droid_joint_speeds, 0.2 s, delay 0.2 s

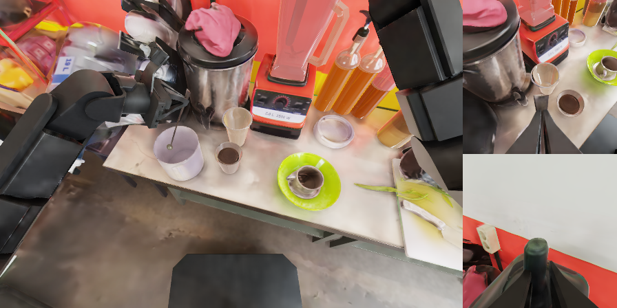R joints -53 22 30 -89 -35 -16 41, 767 -164 478, 96 25 -9, 25 -97 0, 18. L joints 23 -36 -24 106 51 -25 -55, 547 130 258, 48 -68 -56, -83 -56 -3, 3. Torso joints 13. Base. Camera 218 25 594, 50 -1 -86, 0 -100 1

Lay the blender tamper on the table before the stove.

[0.00, 0.01, -0.01, 0.00, -0.01, 0.01, 0.00, 1.00, -0.17, 0.12, -0.09, -0.39, -0.43, -0.19, 0.50, 1.00, 0.000, 0.000, 0.000, 0.00]
